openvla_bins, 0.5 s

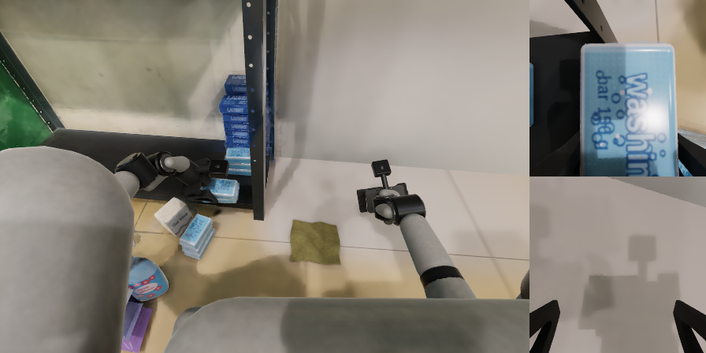R 349 58 815, 14 -6 99, 97 -17 -15, 89. L -138 43 741, 52 50 70, -11 85 -52, 52. Base. Camera 662, 0 -69 -73

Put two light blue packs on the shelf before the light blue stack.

128 128 128 128 128 128 253 128 128 128 128 128 128 33 141 129 127
